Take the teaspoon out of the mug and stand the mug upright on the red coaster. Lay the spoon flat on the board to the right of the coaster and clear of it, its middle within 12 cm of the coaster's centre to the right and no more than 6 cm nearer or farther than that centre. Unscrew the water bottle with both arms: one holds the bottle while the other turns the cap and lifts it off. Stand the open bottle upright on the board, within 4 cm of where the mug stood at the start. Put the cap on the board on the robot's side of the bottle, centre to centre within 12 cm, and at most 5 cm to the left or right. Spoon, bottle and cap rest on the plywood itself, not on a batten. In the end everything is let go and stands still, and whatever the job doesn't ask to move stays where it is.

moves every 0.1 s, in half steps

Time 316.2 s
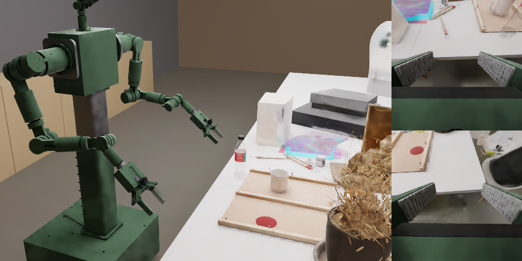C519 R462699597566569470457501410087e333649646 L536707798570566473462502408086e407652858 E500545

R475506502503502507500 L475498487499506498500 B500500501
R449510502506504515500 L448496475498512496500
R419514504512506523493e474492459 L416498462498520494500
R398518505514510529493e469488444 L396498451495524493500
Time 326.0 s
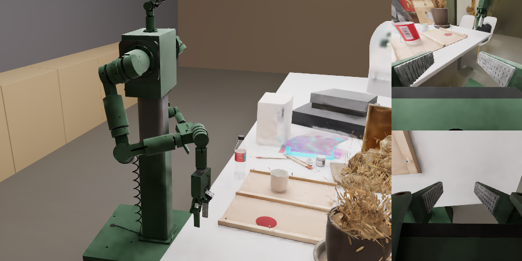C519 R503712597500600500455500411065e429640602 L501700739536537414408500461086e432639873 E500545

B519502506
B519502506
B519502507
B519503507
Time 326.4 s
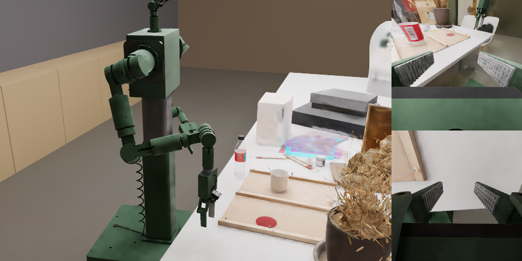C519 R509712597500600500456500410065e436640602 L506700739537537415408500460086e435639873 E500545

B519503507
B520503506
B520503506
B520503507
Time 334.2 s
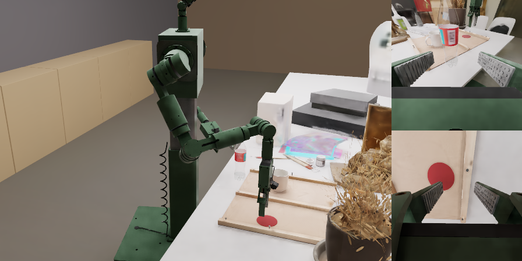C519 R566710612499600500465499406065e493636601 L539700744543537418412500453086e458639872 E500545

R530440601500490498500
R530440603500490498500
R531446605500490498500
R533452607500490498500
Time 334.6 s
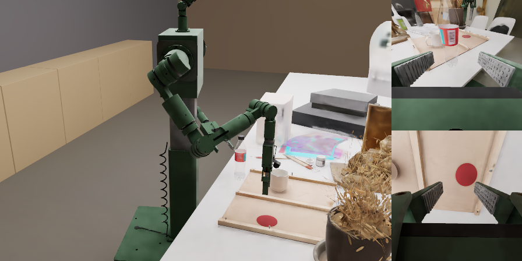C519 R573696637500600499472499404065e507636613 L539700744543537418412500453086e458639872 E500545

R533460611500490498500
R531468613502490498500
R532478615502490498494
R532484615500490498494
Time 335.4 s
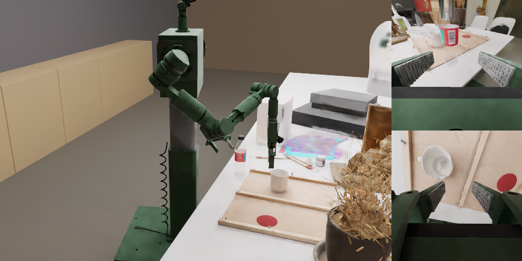C519 R586690685502600499487500401056e526629644 L539700744543537418412500453086e457639872 E500545

R523498590500492500495
R516498565500494500495
R508500533
R501498510
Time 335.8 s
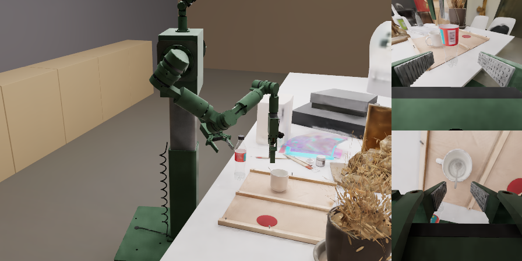C519 R589690696502600499490499400051e529624653 L539700744543537418412500453086e457639872 E500545

hold
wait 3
R504502504500514500500
R509502505500530502500
R513504511500546504500
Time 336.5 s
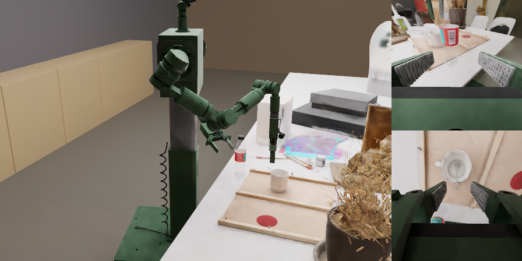C519 R591690697501600499474499404051e530623656 L539700744543537418412500453086e457639872 E500545

R518504514500556504500
R518504514502560504495
R518504512502560504495
R520504512502560504494
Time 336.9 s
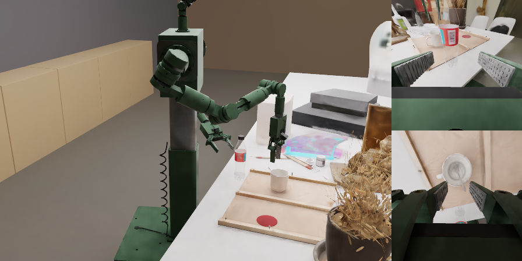C519 R595691700498600501433499425045e532619661 L539700744543537418412500453086e457639872 E500545

R520502514502560504500
R518502514504560502500
R518504514504560502500
R520504514504560502494
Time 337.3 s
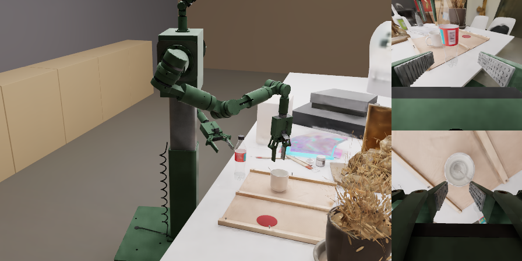C519 R599692703498600505407500464044e534615665 L539700744543537418412500453086e457639872 E500545

R520502514504560502494
R518504512504560502494
R518504512504560500500
R516526512512548499490
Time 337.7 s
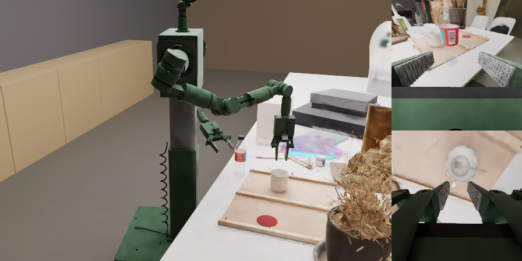C519 R604693705501600510400500508036e534614666 L539700744543537418412500453086e457639872 E500545

R511548511518536498490
R504552500512520501488
R500550498506504501500
R498528498502500500475
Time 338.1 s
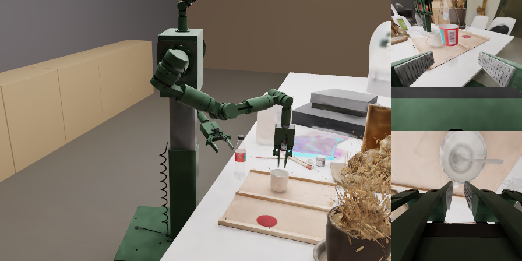C519 R605702706503598517402499520023e532618664 L539700744543537418412500453086e457639872 E500545

R498506498500500500477
R500500498500500500489
hold
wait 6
R500470504
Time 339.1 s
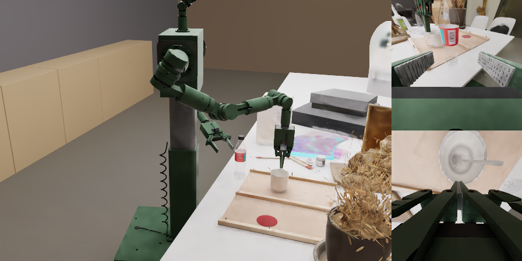C519 R604702706503598517402499520000e532619664 L539700744543537418412500453086e457639872 E500545

R501440506
R505406507
R503382510
R483410462490480499500
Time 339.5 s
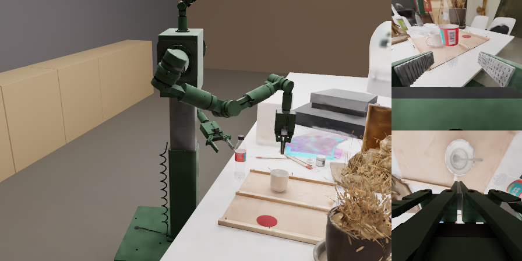C519 R603683705502599515401499516000e534616663 L539700744543537418412500453086e457639872 E500545

R464444414478460501500
R455474390474452501500
R455488386474450499500
R453512385475452495500
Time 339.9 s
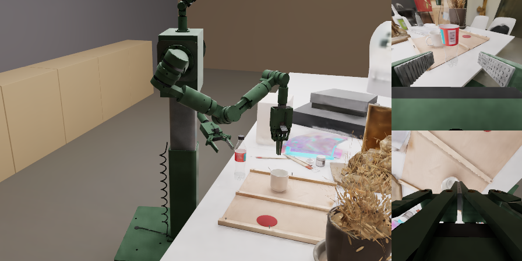C519 R595677686499600499401499485000e534619656 L539700744543537418412500453086e457639872 E500545

R453530387477452493500
R453542389479452492500
R453548391481452492500
R453552389483452490500
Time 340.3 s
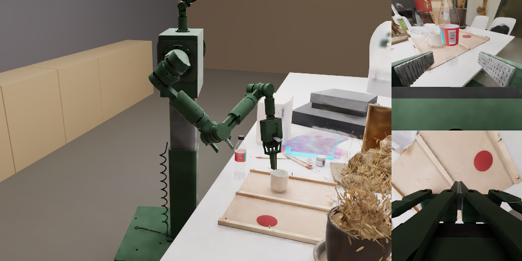C519 R584686660511598484416500445000e518634635 L539700744544537418412500453086e457639872 E500545

R453552389483452488500
R451550389482454486500e379540389
R451550389484452484500e362524383
R449552389486452483500
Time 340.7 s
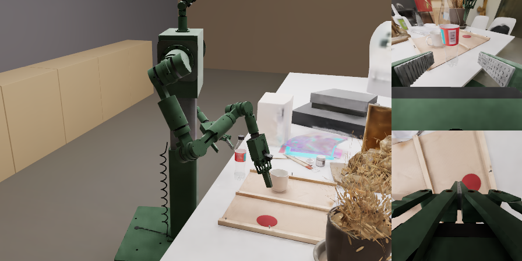C519 R576695640528594480439501421000e497641614 L539700744544537418412500453086e457639872 E500545

R447552389486452483500
R448560393490458485500
R448570397493466489500
R459570422493480495500
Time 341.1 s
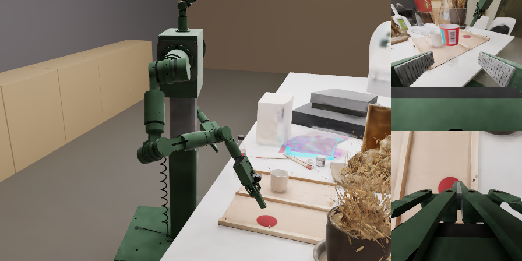C519 R566709617546588486468501405000e464629588 L539700744543537418412500453086e457639872 E500545

R470566449496492498500
R487536477
R493510493
hold
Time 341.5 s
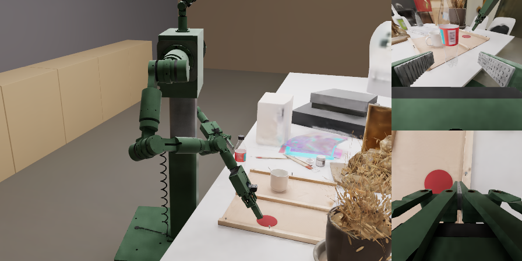C519 R563716612547587485470500405000e458626585 L539700744543537418412500453086e458639872 E500545

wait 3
R509482525502500504500
R516466550503498508500
R530448581503496512514
R536438600506496513506
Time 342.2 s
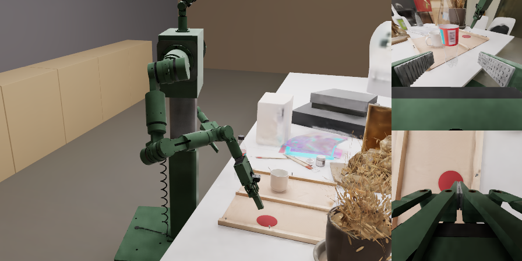C519 R566708624539591487471499404003e470631590 L539700744543537418412500453086e458639872 E500545

R541438612506496513508
R539444612506494513500
R542448618506494513506
R540454618506496515506e619516601
